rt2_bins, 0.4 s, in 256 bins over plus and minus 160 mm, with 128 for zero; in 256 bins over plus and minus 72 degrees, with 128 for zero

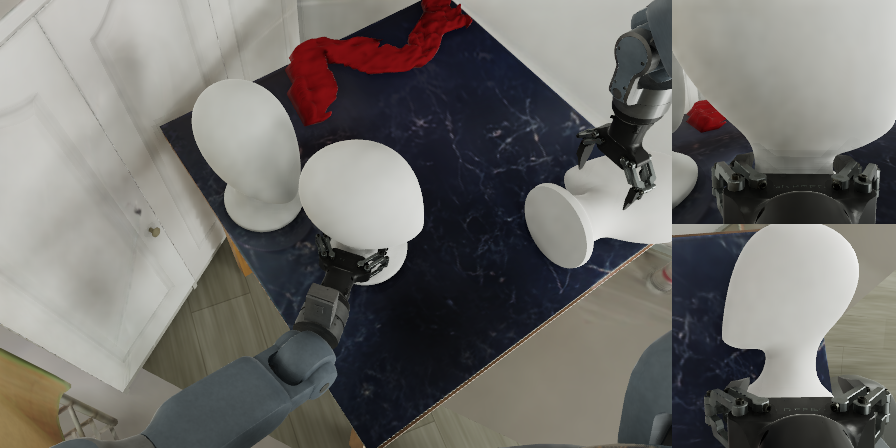R 290 -589 163, -18 0 -98, -97 14 18, 102. L 494 -242 74, 58 -78 -22, -80 -60 1, 88. Camera 135 55 938, 39 -26 -88, -55 -83 0

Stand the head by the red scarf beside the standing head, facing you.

0 128 128 128 128 128 128 1 126 145 128 128 128 99 139
